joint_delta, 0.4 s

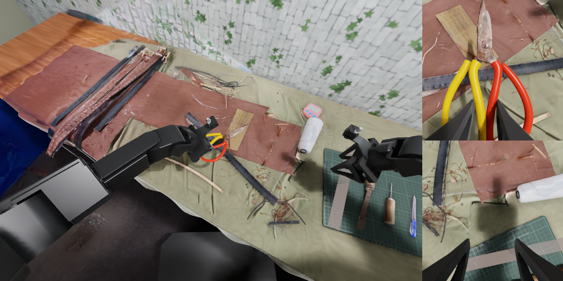R joints -25 73 64 -99 -55 15 30, 427 -350 160, 29 32 -90, 73 -68 -1, 55. L joints 26 -25 -56 82 33 -17 -39, 521 29 105, 31 -56 -77, -88 -48 0, 27. Torso joints 0. Base. Camera 216 25 665, 50 0 -86, -2 -100 0

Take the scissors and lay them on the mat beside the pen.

R448441507545577634462501 L538526461469501421510473 B500500500
